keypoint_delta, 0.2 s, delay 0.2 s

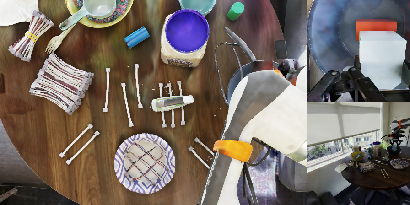R 269 778 55, 0 100 0, -5 0 100, 52. Camera 852, -3 100 5, 100 3 0

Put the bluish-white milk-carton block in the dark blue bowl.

R500501500501500486500500512
